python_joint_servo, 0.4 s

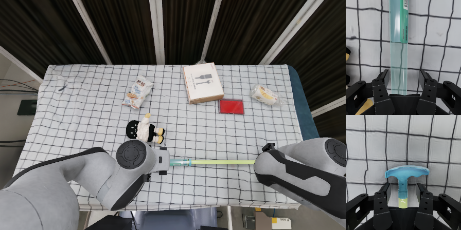R joints -11 11 -8 -154 5 165 16, 387 -393 29, 1 0 -100, -100 -9 -1, 44. L joints -12 8 -12 -160 7 168 10, 336 91 23, -1 0 -100, -100 -9 1, 52. Camera 298 -3 724, 36 2 -93, 9 -100 1
right.servo_j([-0.192, 0.190, -0.136, -2.684, 0.093, 2.880, 0.277])
right.gripper.move(0.044)
left.servo_j([-0.206, 0.142, -0.202, -2.796, 0.115, 2.928, 0.174])
left.gripper.move(0.052)

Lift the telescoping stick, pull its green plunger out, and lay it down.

right.servo_j([-0.195, 0.197, -0.130, -2.679, 0.105, 2.869, 0.268])
left.servo_j([-0.211, 0.135, -0.197, -2.795, 0.124, 2.927, 0.164])
